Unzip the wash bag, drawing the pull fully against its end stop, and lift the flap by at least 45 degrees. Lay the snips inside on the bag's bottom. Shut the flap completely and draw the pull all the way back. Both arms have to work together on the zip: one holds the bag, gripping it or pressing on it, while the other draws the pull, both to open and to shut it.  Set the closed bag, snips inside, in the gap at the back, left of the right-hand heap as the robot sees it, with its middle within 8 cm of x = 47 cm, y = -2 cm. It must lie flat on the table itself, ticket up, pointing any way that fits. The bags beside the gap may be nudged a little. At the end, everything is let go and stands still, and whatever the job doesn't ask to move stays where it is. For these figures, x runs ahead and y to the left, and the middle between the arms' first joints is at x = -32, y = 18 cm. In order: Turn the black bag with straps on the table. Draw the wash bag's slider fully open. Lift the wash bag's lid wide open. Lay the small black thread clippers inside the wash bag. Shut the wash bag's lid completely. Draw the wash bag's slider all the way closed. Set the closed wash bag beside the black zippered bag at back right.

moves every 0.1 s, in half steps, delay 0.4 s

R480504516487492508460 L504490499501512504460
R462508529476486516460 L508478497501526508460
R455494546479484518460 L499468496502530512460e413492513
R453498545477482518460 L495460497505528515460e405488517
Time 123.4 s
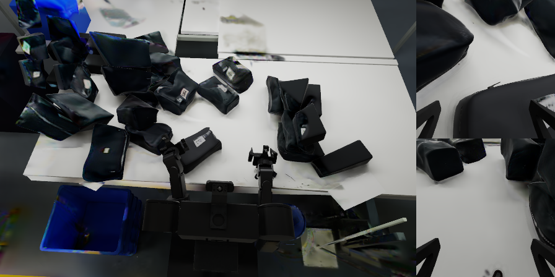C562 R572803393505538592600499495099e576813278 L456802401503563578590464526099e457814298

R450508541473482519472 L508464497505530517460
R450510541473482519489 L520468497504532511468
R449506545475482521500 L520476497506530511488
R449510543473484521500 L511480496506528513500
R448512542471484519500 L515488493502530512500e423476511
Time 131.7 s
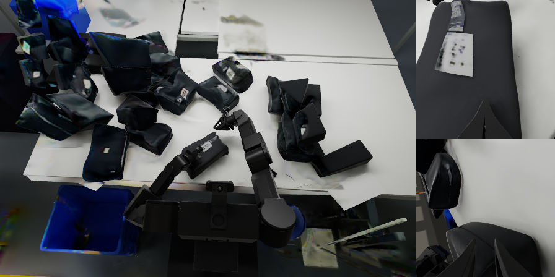C562 R509813432418556490555583509019e567763363 L489810383553571547563505422000e408796309

R485510495499500496500 L517546458486504502500
R468520489496502490500 L517546458484504503500
R461528485499500492500 L517546458484506503500
R448524483 L517546458486506502500
R482512481500498502500 L515548469486504502500
R524508477498502502500e543548468 L514548477486504502500
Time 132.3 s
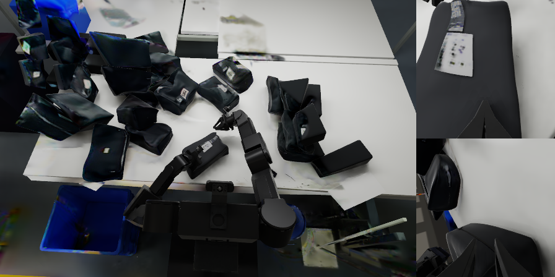C562 R508814432419557491557582506019e567764363 L490811383553571547563505422000e408796309

R551506481501506506500 L513548494484504503500
R562508485501508504500 L508550511484502503500
R566506484499512508500 L504552532487498504500
R573508479500514510500 L502552544487496504500
R547510480499508504500e549522469 L495554531487496506500
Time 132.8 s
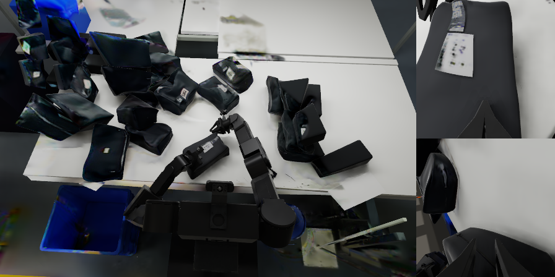C562 R505817428418557493557582505020e568770359 L491810382554571546561504421000e408796310

R542510472499508504500e549522465 L498556533487496506500
R553512466501508504500 L505558538485496507500
R539510467499506506500 L504556534485494507500
R540514461497508507500 L507560531485496505500
R545512454500514510500 L513560530485498507500
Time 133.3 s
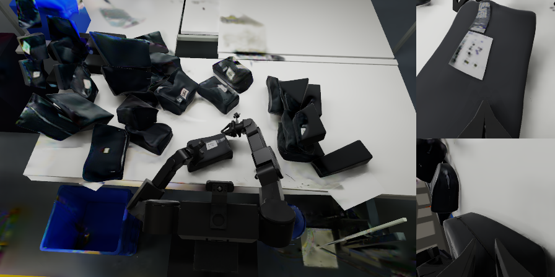C562 R520817426414551503551586499020e583779349 L493810391556570544559504419000e411795317

R550516438500516512500 L521560541485498507500
R500500500500500500500 L500500500500500500500
R500500500500500500500 L500500500500500500500
R497478515503504504500 L504508501
R504490497 L506504499
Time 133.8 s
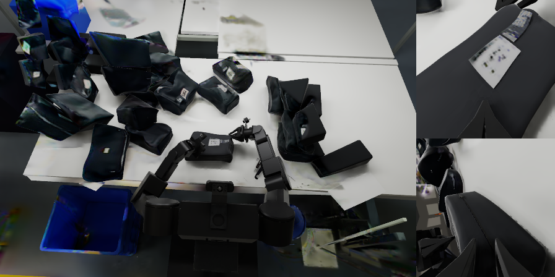C562 R531817419411544513543590494021e592786338 L494810402555570545560504420000e415794325

R508508497 L508502497
R509502503 L508500497
R509500505 L508500497
R509500505 L508500497
R509500503 L490502488492502501500
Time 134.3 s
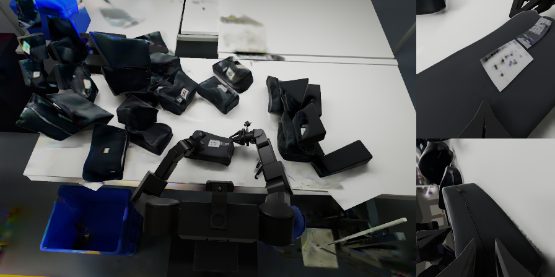C562 R531818416411543513542590494021e594789334 L493810403555570546561505421000e414794325

R508502501 L474504478486502502500
R508504499 L473512482492500503500
R506506497 L473520484
R505508495e514492500 L484532478
R503508495e516490499 L487542472
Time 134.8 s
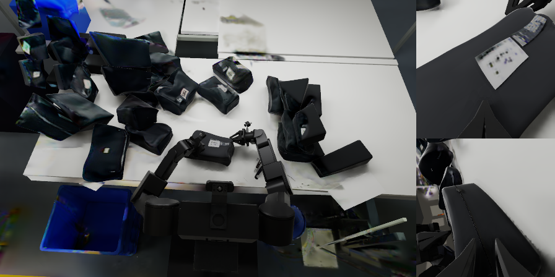C562 R532818416410543513542590493021e594789334 L494810401556572542560501420000e414794325

R511510482501500496500 L491538483493500505500
R508500474502504500500 L495538495491500506500
R510500464501506504500 L506536511491500506500
R516500465503506506500 L515534526491498506500
R522496466503508506500 L527534536491498506500
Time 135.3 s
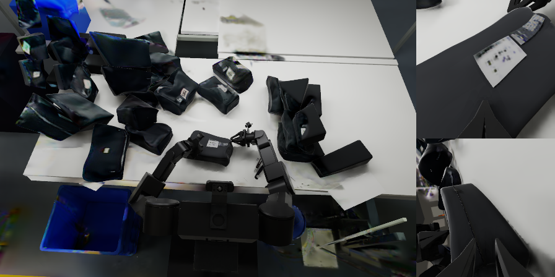C562 R533819416411542514542591492021e596789333 L492810400556570543560501420000e413793324

R521496460503512508500 L539534536490500504500
R514498451504512510500 L544538533490500504500
R505498446504510510500 L546540531490500504500
R497498448504510510500 L549542524490500504500
R489498447504510510500 L552544521490500504500
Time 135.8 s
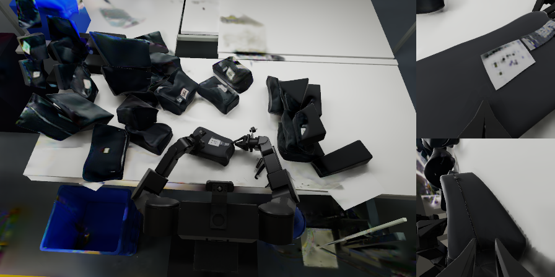C562 R538819409411539523538592490020e601792323 L495810407556571543559502420000e416792329

R479498449504510510500 L555546515490502502500
R473498450504510510500 L557548510490502504500
R466498455504510511500 L558550504489502504500
R461498460504510511500 L557550502489502504500
R446494469504512511500 L555554501489502506500
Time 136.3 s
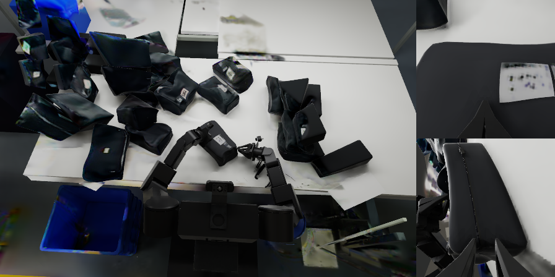C562 R542819399412531537529595488020e604798306 L505810418555570544561503420000e426791339

R436494471504510513500 L554554497489502506500
R429492478504502510500 L555556490487504506500
R431496486 L556558486487504506500
R430494496 L552560485489504506500
R425494501 L551560481487504506500
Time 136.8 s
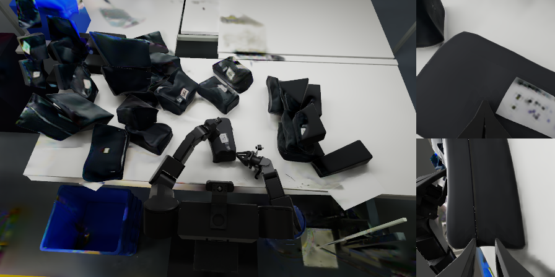C562 R538820392417525549522597488020e601803294 L516810425555570545561503421000e436789346

R443494502 L533560478487504506500
R464492500 L518560473487504506500
R511492504 L497566470489502508500
R543492505 L487572472489502508500
R558494508 L481576471487502508500
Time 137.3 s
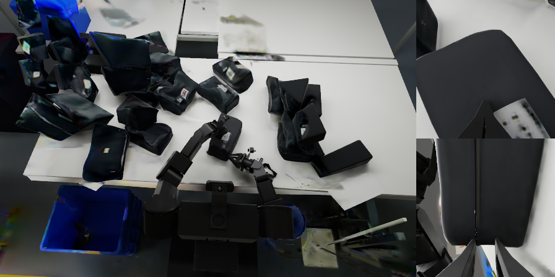C562 R527820390417523551519597488020e594806292 L526810429556569545561502421000e444787351

R569506533 L474582470487500508500
R554506552500498498500e512488543 L464588470487500508500e487524472
R541500562500496500500 L460592470486498511500
R543496570502498500500 L452598470482496511500
R542502566 L446604469482496511500
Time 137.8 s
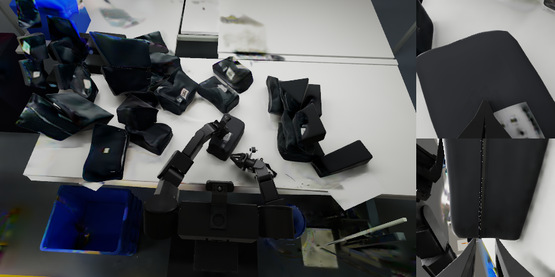C562 R532819390415521549518598489020e596805293 L528811428558568545559503419000e446787352

R543506561498498498500 L442608470482494511500
R541506558 L442608472480492514500
R538506554498498500500 L444608471480494516500
R531504547 L444606469480494516500
R525506540 L444608471478492516500
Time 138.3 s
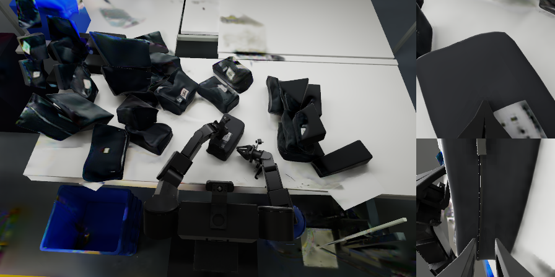C562 R542819402413521545518598490020e598802304 L528811428561566545557503418000e445787351

R517502529500500498500 L444608471478492516500
R506502525 L444608469478494516500
R496498523 L444606469480494516500
R489498520500498500500 L444606471480492516500
R487498519 L444606471478492516500
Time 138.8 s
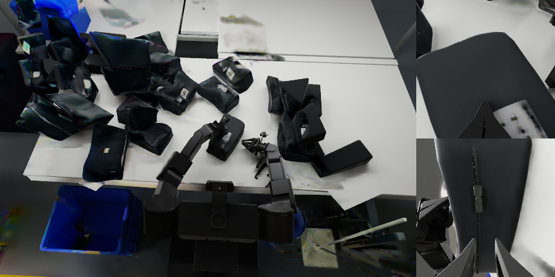C562 R549820413413521544519598490020e599798315 L527811428561565545557503418000e444788350

R485500521 L446606469478494516500
R479498520500496500500 L446606471480494516500
R478498516 L444606471480492516500
R482496511 L444608471480492516500
R485498507 L446606469480494516500
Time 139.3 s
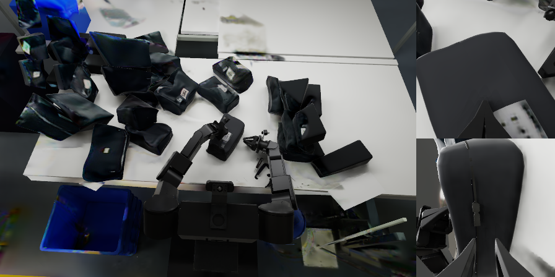C562 R551820417413522544519598490020e599796318 L527811428561565545557503418000e444788350

R485498505 L446606471478494516500
R485498505 L444606471478492516500
R485496505 L444606471480492516500
R487496504 L446606471480494516500
R492498503 L446606471478494516500
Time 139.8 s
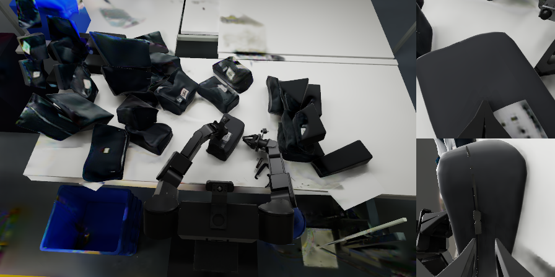C562 R551820419413522544519598490020e598795321 L527811428561565545557503418000e444788350

L446606471478492516500
L444606471480492516500
L446606471480494516500
L446606471480494516500
R501494504500506502500 L446610469478492516500
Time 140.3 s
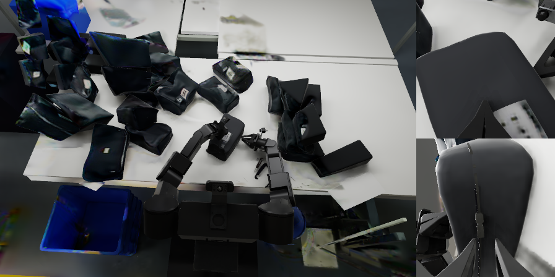C562 R549820419412522543519598490020e598795322 L527811428562565545557503418000e444788350

R502492510500512502500 L445614467479492518500
R502488510502514502500 L447618465480494516500
R500488502502508502500 L447618465480494516500
R495498497 L447622463479494518500
R496504499 L448626460477494518500
R498504498 L446626461477492518500
R500504498 L446624461477492518500
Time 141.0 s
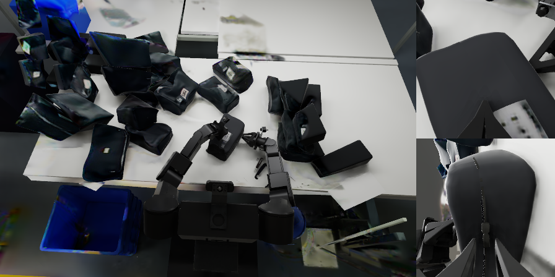C562 R549818422415521549518598490020e597795322 L527811428562564545557503418000e444788350

R504506497 L448624460477494518500
R504506497 L448624460477494518500
R503506495 L446626461477494520500
R503508495 L448624460477494518500
R504504497 L448624460477494518500
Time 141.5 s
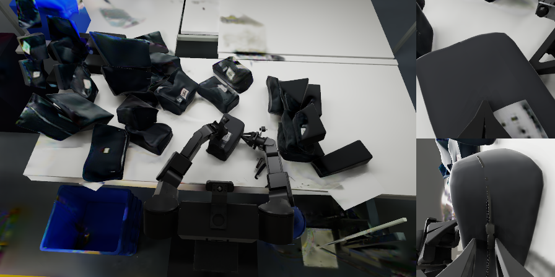C562 R548818422415521549518598490020e596796322 L527811428562564545557503418000e444788350

R502504498 L448624460477494518500
R502504498 L446624461477494518500
R501504496 L446624461477494518500
R502504498 L448624460477494518500
R500500498 L448624460477494518500
L446624461477494518500
L448624460477494518500
R500500500502500500480 L448624460477494518500
R500500500502500500480 L448624460477494518500
R500496500500500502494 L448626460477494518500
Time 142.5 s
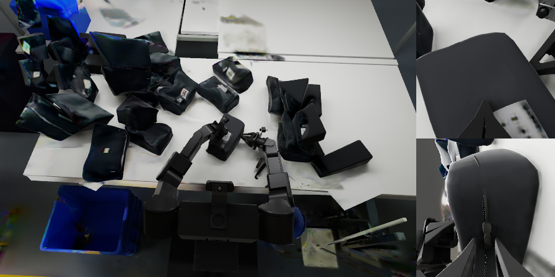C562 R548818422415521549518598489020e596796321 L527811428562564546557503418000e444788350

R500496502500500500494 L446624461477494518500
R500496502500500500494 L448626460477494518500
R486496478 L448624460477494518500
R474496458 L446624461477494518500
R463494439 L448624460477494518500
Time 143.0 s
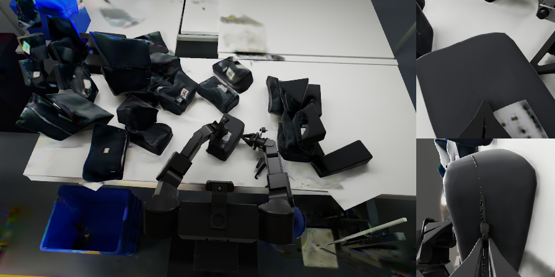C562 R548819422416521549518598489007e596797320 L527811428562564546557503418000e444788350

R463494439 L448624460477494518500
R463494439 L448624460477494518500
R463494439 L448624460477494518500
R463494439 L448624460477494518500
R463494437 L448624460477494518500
R462496436e486520444 L448624460477494518500
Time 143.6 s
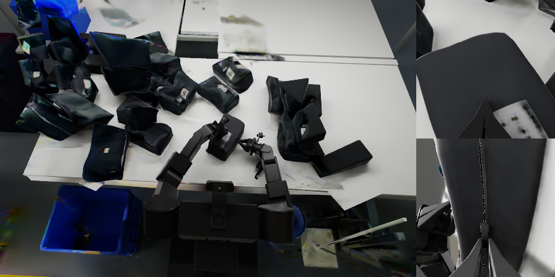C562 R542819412416521551517598488007e596801311 L527811428562564546557503418000e444788350

R462496436e484518444 L448624460477494518500
R463496437 L448624460477494518500
R463496439 L448624460477494518500
R463496437 L448624460477494518500
R463496437 L448624460477494518500
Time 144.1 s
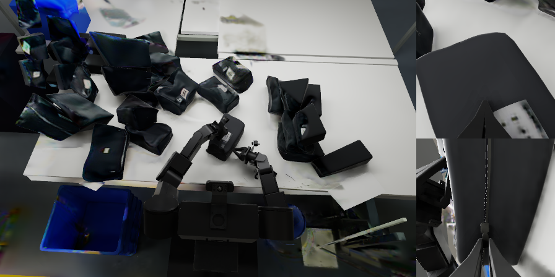C562 R533818398416521550518598489007e594805299 L527811428562564546557503418000e444788350

R476496457 L448624460477494518500
R486498476 L446624461477494518500
R484500478500494502494 L445624465477492520500
R484500480500494502494 L445624465477492520500
R492500489500494502514 L445624465477492520500
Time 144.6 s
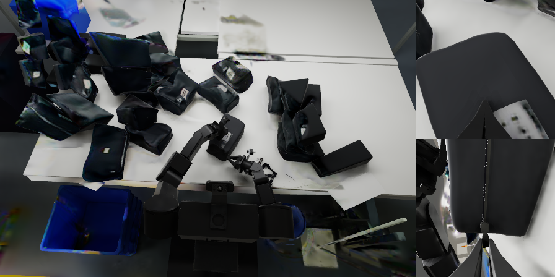C562 R527818387417521552518598489007e591808288 L528811428562564545557503418000e444788350

R498500500500494502514 L445624465477492518500
R515500491500496500511 L445624465477492520500
R536504484 L445624465477492520500
R527504483510500490481 L445624465477492518500
R518504487523498478481 L445624465477492520500
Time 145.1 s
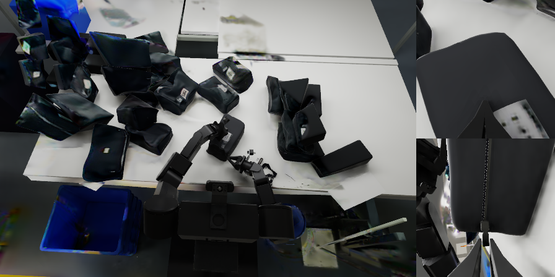C562 R527818386417521551518598490013e592808287 L528811427563564545556503418000e444788350

R501500492526496475495 L445624465477492520500
R495496493528496475500 L445624465477494518500
R496500490526496475500 L447624463477494518500
R496502487526496475500 L445624465477492520500
R496502487526496473500e508496490 L445624465477492520500
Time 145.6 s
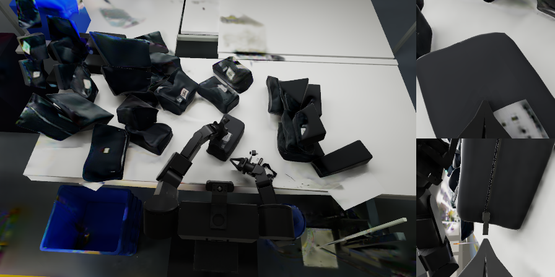C562 R530817384418521552526597501000e594807284 L528811428562564545557503418000e444788350

R496502487526496475500e508496490 L447624463477494518500
R494496489527498479500 L447624463477494518500
R494500489524496475500 L445624465477492520500
R496500489526496475500 L445624465477492520500
R496498489528496475500 L447624465477494518500
